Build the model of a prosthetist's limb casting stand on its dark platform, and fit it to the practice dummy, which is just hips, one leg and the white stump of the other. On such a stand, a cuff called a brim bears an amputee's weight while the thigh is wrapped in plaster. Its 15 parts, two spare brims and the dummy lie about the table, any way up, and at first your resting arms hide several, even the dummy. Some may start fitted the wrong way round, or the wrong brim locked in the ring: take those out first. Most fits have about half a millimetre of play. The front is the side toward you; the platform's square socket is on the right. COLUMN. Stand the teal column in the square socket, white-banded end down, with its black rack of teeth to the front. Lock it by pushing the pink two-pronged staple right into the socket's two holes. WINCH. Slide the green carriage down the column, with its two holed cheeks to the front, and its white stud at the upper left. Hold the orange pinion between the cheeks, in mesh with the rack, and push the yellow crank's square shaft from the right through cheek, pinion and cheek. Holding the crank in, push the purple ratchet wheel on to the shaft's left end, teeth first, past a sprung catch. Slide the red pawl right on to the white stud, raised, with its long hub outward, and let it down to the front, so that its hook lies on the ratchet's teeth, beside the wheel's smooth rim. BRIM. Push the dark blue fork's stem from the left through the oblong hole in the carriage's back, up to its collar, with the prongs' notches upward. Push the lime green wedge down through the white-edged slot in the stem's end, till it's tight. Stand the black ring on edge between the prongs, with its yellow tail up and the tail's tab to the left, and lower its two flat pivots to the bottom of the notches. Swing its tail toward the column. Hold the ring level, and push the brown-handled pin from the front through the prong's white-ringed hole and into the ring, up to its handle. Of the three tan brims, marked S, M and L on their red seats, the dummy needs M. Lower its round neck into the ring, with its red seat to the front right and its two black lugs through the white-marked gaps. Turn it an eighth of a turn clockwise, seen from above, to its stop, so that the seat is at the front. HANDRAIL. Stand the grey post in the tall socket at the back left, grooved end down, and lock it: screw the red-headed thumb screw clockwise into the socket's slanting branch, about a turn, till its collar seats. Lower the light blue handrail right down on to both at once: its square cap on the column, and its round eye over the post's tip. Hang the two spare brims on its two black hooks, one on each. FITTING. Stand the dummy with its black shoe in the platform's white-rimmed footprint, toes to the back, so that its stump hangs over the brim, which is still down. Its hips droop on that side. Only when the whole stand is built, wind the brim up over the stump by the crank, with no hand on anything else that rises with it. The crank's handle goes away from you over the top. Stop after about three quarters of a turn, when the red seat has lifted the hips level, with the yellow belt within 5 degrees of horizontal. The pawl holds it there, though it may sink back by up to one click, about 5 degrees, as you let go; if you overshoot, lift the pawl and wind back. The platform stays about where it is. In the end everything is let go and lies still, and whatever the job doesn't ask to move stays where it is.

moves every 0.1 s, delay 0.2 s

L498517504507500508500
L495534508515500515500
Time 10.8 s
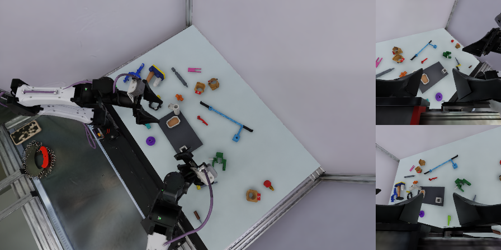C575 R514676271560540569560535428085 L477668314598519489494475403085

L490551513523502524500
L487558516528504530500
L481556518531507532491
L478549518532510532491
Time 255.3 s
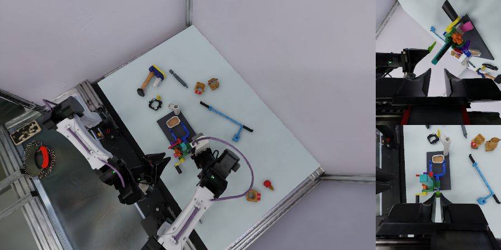C575 R509697280456557569585503552009 L482692271579554528439564547036

R489511506506498503491 L504520502496498503500
R489501505505498503491 L502518499497500503500
R490497503504499504491 L502517498497500503500
R491495502503499504491 L502517498498500503500
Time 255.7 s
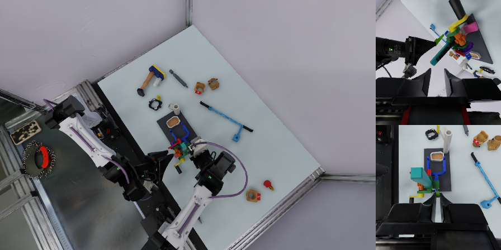C575 R509705281457555571585499553009 L484693273579554529439568541036

R491495501502499505491 L502517498498500504500
R490494500502499505491 L501515499498500504500
R490494500502499505491 L501511499499500503500
R491495500502499504491 L500505500
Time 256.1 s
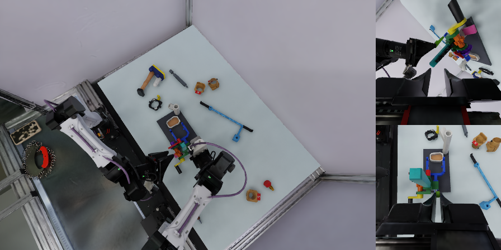C575 R509705282457555572585498553009 L485695273579555528438568540036

R493496499502499503491
R497495500
R499495500
R500497500
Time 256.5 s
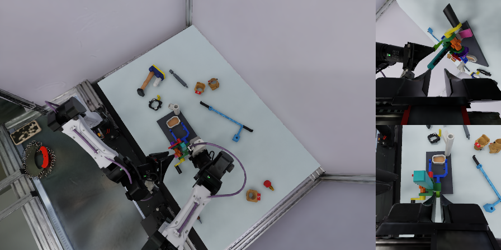C575 R507705282454552572585501553009 L485697272578557528437567539036

hold
hold
hold
hold
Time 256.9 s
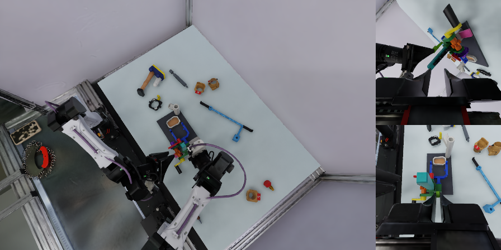C575 R506704282453551572584501554009 L485697272578557528437567539036

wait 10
R500501500500502498491
R499502501501504497491
R500502501501503497491
R501500503501503497491
R504499504500502497491
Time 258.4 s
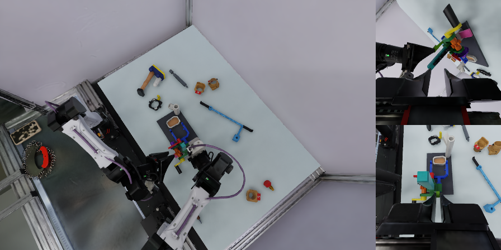C575 R506705281454551573585500553010 L485697272578557528437567539036

R504502503
R502502502
R502502502
R501502502
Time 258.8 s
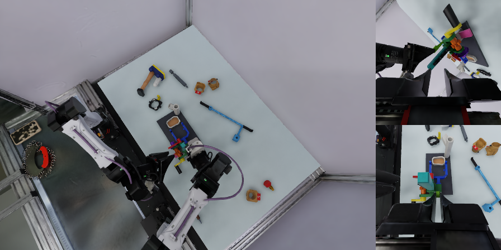C575 R506705282456551574585498552010 L485697272578557528437567539036

R502502501
R502502501
R501502501
R501501501
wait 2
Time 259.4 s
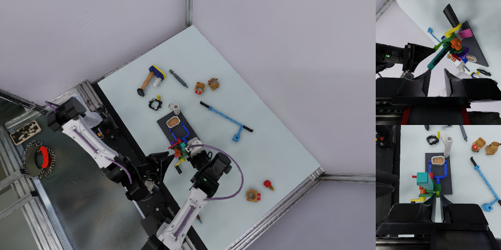C575 R506705282457551574586498552010 L485697272578557528437567539036

hold
hold
hold
R501500501499501501491
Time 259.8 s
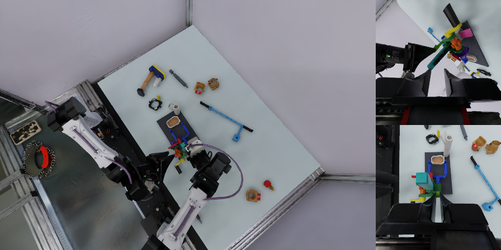C575 R506705282457552574586498551010 L485697273578557528437567539036

R501501501
R501502501
R501503501
R501503501
R500504501
R500506501
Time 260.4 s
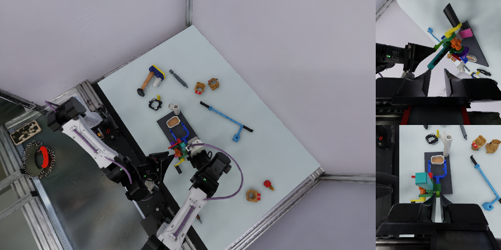C575 R506705282458552574586498550010 L485697273578557528437567539036

R500507500
R499509500
R499511499
R499512499
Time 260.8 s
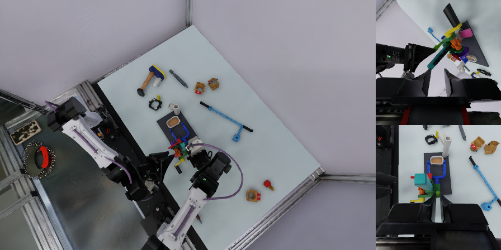C575 R507705283458552575586497550010 L485697273578557528437567539036

R499513499
R499515499497500501491
R499516499497500501491
R499518499497500501491
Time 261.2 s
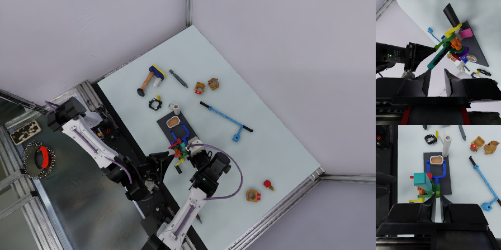C575 R507706283458552575586497550010 L485697273578557528437567539036

R499521498496501502491
R498523497496500502491
R500500500500500500491
hold
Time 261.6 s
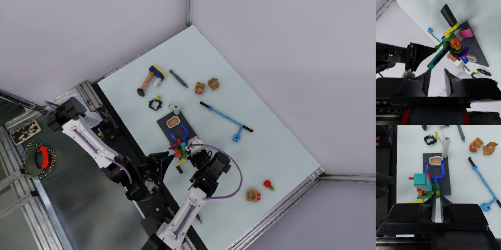C575 R507706284459551576587496550010 L485697273578557528437567539036

R500500499
hold
R502500499498497503491
R503500499497493506491
R503500499497493506491
R499501498499494505491
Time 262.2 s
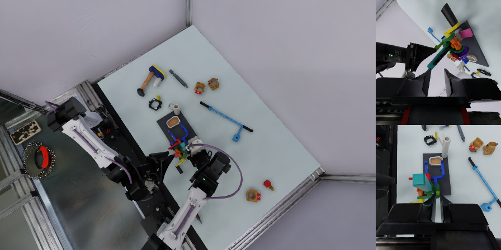C575 R507705284458551575586497550010 L485697273578557528437567539036

R495501495500496504491
R495498495501496503491
R495498495501497503491
R495499495502497503491
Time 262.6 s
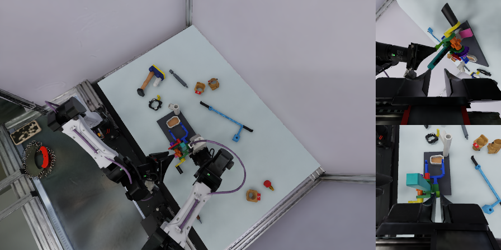C575 R508706284455553572585500553010 L485697273578557528437567539036

R495498496502497503491
R494498496502497503491
R494499495502497503491
R494499495502497503491
R493499495502497503491
R493499495502497503491
R493499495502498504491
R494499495502498504491
R494499495501498504491
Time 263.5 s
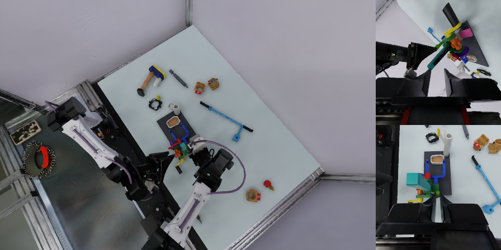C575 R508707284455553572585500553010 L485697273578557528437567539036

R494499496501498504491
R494499496501498503491
R495500497500498503491
R495499497500498503491
